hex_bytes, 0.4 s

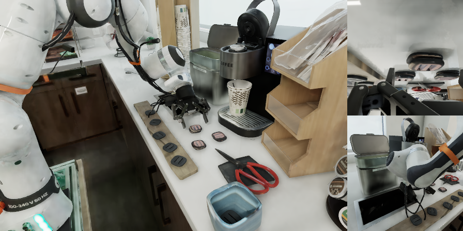R 48 455 713, 22 64 -74, 96 0 29, 84. Camera 478, -4 49 87, 100 9 0

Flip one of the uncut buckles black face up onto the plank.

7FC7FD7FE800800800000
